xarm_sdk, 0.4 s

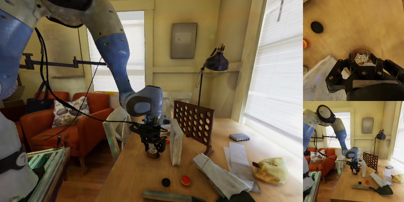R 509 37 12, -1 0 -100, -48 88 0, 72. Camera 305 -422 404, 38 90 -22, 92 -39 1
arm.set_servo_cartesian([508.8, 37.2, 11.7, 179.9, -0.4, -151.1])
arm.set_gripper_position(695)

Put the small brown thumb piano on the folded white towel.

arm.set_servo_cartesian([505.9, 35.6, 21.4, 179.9, -0.5, -151.1])
arm.set_gripper_position(302)
